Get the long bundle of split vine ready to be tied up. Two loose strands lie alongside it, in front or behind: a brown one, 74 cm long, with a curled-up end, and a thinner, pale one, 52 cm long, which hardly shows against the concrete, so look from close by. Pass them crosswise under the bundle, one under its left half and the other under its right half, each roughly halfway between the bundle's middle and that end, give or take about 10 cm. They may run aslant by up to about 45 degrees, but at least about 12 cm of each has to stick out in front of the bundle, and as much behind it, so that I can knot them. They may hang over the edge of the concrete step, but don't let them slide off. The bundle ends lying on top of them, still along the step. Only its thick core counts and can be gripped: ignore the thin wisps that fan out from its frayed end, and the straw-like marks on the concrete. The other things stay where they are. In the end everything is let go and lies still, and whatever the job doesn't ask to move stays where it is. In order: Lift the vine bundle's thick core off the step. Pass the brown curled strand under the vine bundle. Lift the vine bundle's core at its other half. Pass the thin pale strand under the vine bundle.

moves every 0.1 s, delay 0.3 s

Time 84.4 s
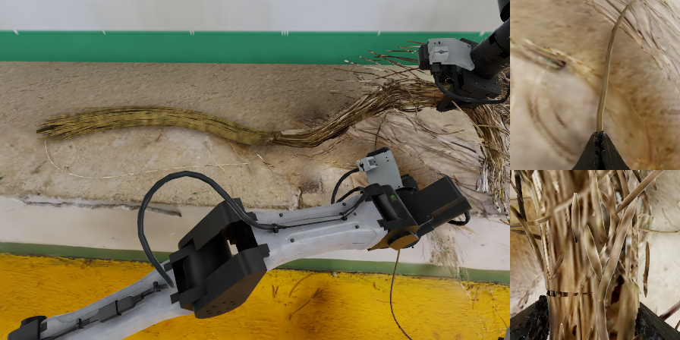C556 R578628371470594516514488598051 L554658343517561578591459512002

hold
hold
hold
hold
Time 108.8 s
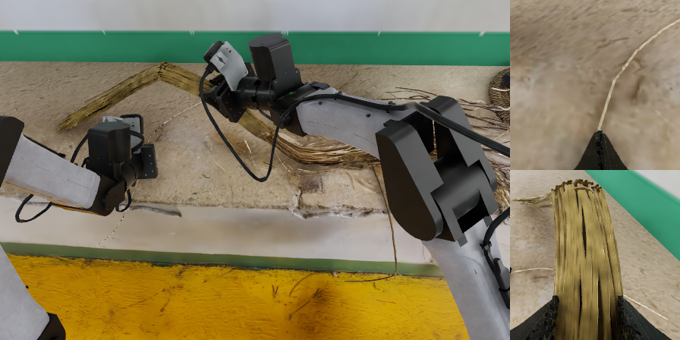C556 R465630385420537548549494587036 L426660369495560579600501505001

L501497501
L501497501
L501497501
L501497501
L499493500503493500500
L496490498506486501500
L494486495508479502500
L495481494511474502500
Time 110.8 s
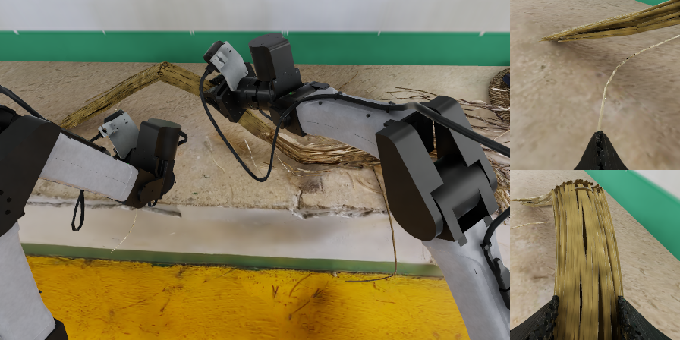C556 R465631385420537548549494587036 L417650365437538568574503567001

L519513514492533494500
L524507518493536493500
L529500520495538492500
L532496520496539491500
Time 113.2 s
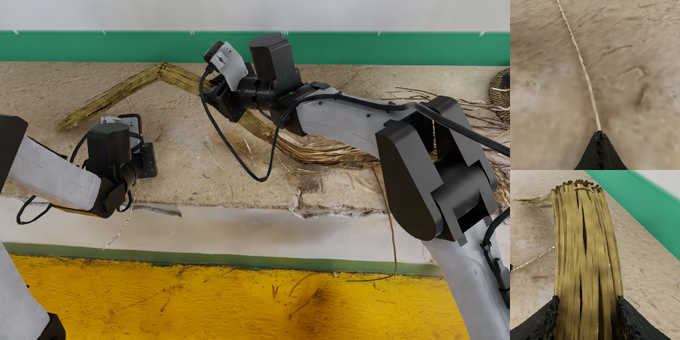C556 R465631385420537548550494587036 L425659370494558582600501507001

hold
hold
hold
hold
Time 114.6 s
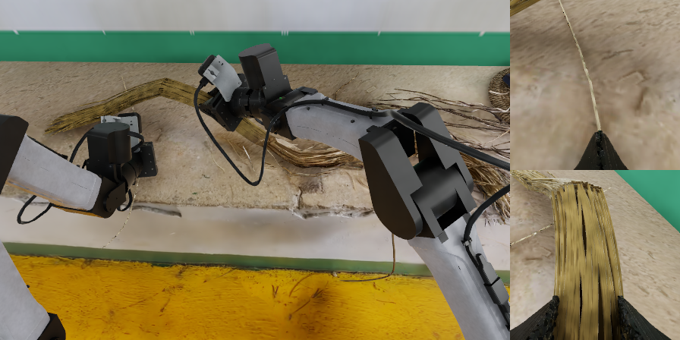C556 R463641386424546547548491587036 L425658371493557582600501508001

R511549488490500488490 L500504499
R510542489492500490490 L500504499
R510532490493500491514 L500504499499500500514
R509524490493500492510 L500502499499500500514
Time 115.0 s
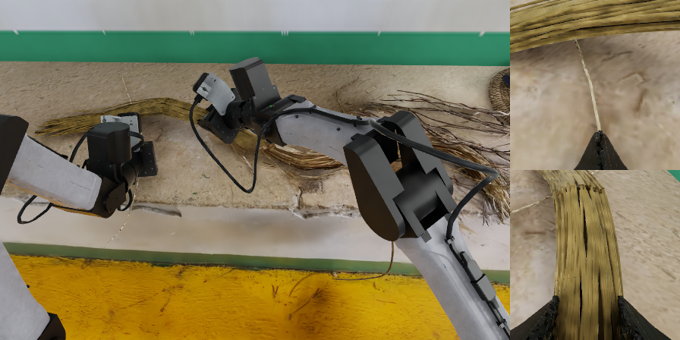C556 R461652384427554543546491588036 L425658371493556582600501508001

R509521490494500493528 L500501500500500500523
R508521490493500493519 L500500500500500500515
R511509487493500493512 L499489494498501500510
R513495485493500493500 L498478488495502499500
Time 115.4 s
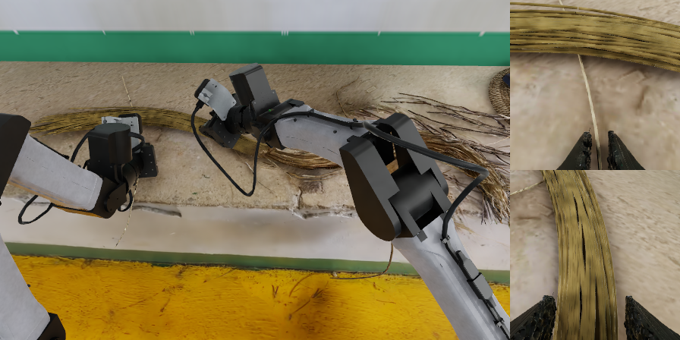C556 R461655384429555543546491588051 L425659371493557582600501508017

R516480482493500493500 L497465480492503499500
R520464479493500493500 L495454474490504499500
R531453475493504493500 L491452465486505499509
R541451471492507493500 L486455459481506500509
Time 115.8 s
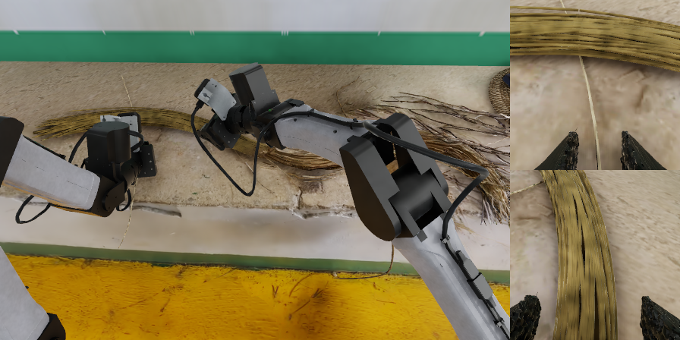C556 R462655384429556543546491588066 L425656370493558581600501508030

R561464465489513493500 L479452451477507501514
R577477463486518493500 L476450445473509501509
R591487461484524493500 L476451439471510501513
R595487462485526494500 L478454435470511500509
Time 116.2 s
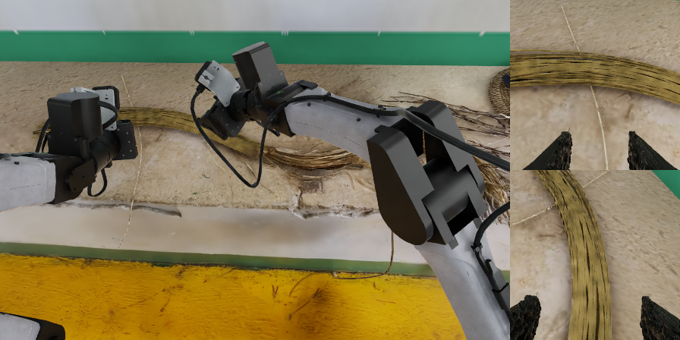C556 R466639379430556544548491587066 L422634365495559580600500506041

R595484460486527494500 L484467435470511499509
R594483458486528495500 L488476437472510499505
R595487456485528495500 L497494448477509498500
R596494452483528494500 L503506459482507497500
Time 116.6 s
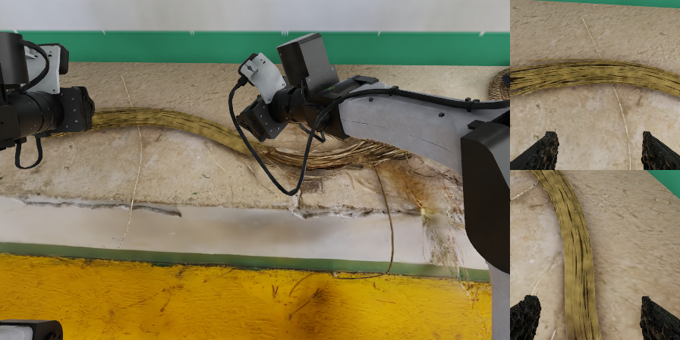C556 R491630370442562552564496576066 L412609357496569572600503502056

R597499449481528494500 L506512468486506497500
R597503446480528494500 L505508476491504497500
R597505443479527494496 L504504481494503497500
R596507440478527494500 L504502484495503497500
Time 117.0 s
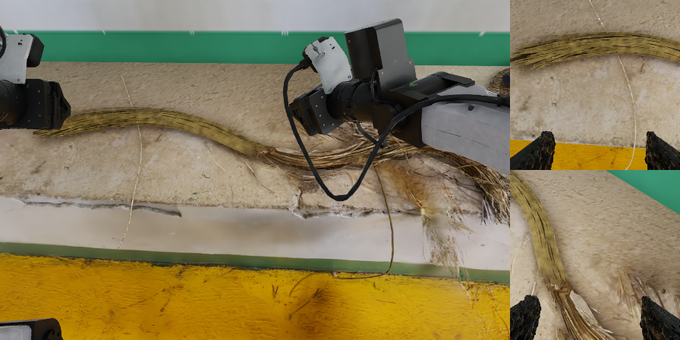C556 R517617362456563564582499557066 L409604348499580560600504497060

R594509438477526494500 L503500487497502497500
R591511435476526495500 L502498490498502498500
R586512434475525496500 L501497494
R581510435476524497500 L501498498
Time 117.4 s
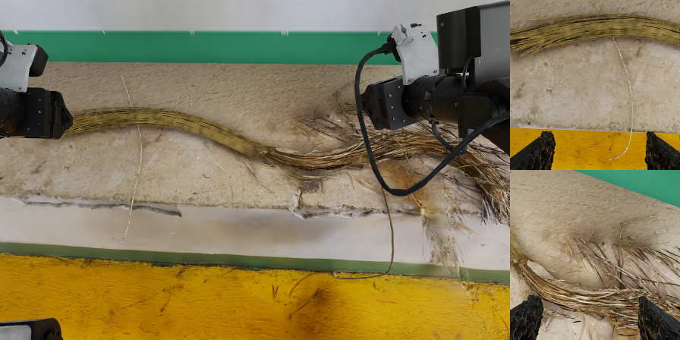C556 R545607354475567570595501533063 L410606345501583556600502494060

R567507440478520498500
R555503445481516499500
R530508454483509499500
R510512461485503500500
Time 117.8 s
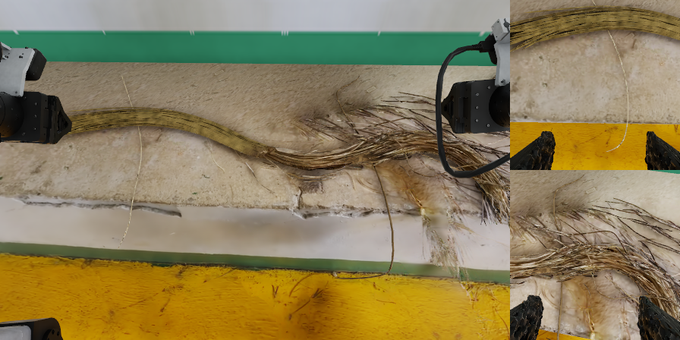C556 R574604344495575567600502505063 L411606342504584554600500493060

R498515467487499500500
R496514470488499500500
R496512472489499500500
R496512473490499500500
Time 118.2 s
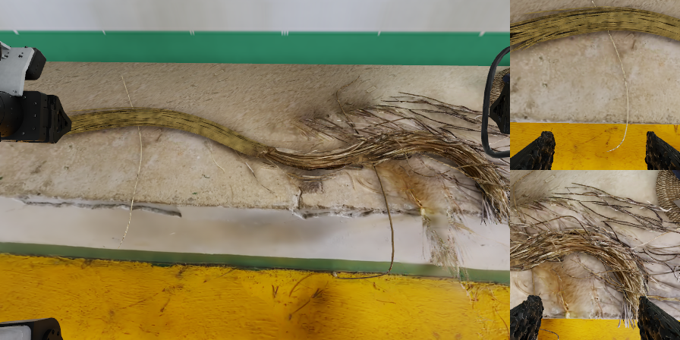C556 R586602338504578562600501492063 L411605342504584555600500493060

R497511475490499500500
R498512479491500500500
R498514484491500501500
R499513489493500501500
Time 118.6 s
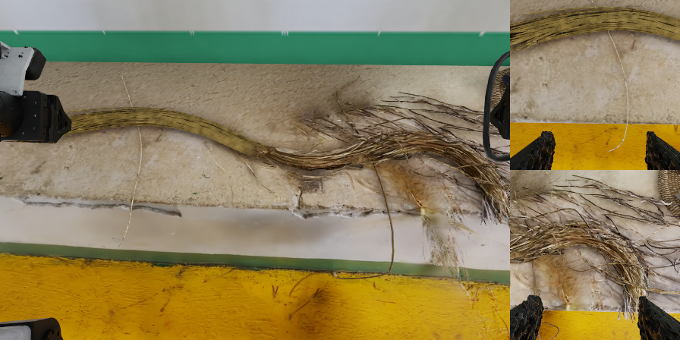C556 R585602336504579561600501493063 L411605342504584555600500493060

R499510493495500501500
R499507496497500501500
R499505498
R500503500
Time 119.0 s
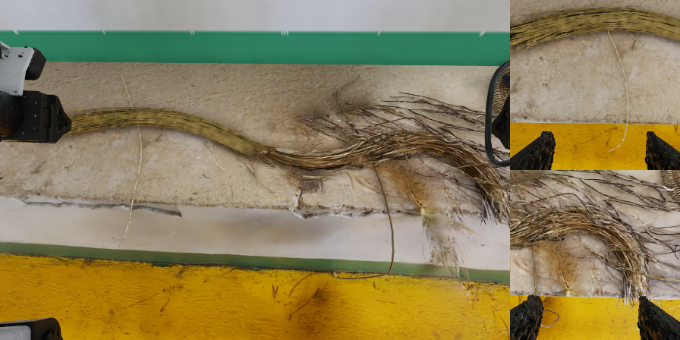C556 R585603332503583556600500494063 L411605342504584555600500493060

hold
hold
hold
hold
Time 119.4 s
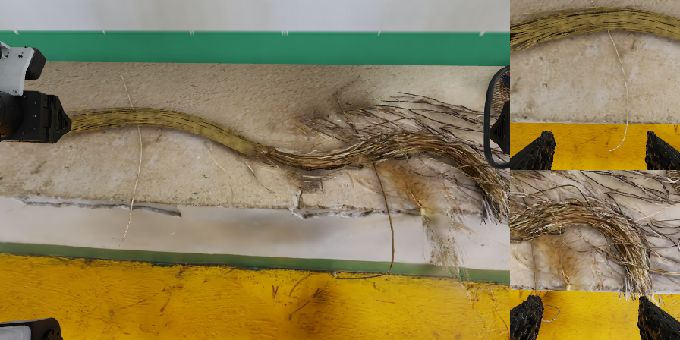C556 R584605331503584554600501494063 L411605342504584555600500493060

hold
hold
hold
hold
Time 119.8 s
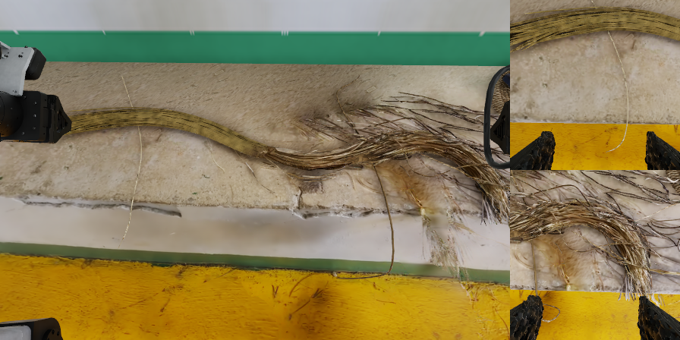C556 R584605331503584554600501494063 L411605342504584555600500493060

hold
hold
hold
hold
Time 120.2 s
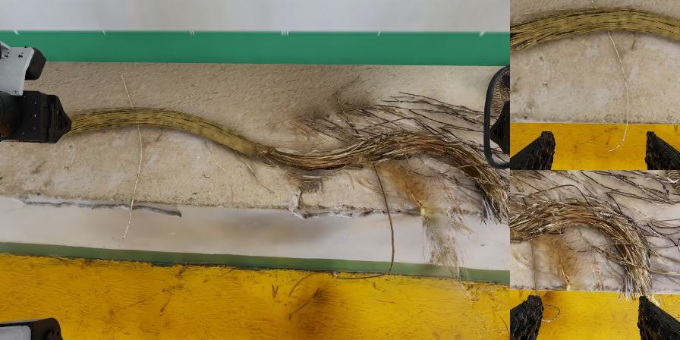C556 R584605331503584554600501494063 L411605342504584555600500493060

hold
hold
hold
hold
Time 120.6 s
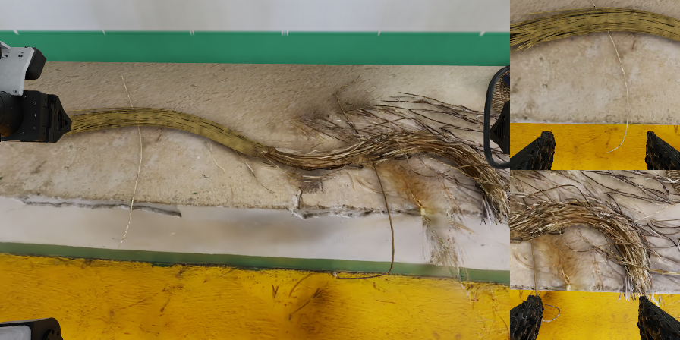C556 R584605331503584554600501494063 L411605342504584555600500493060

done
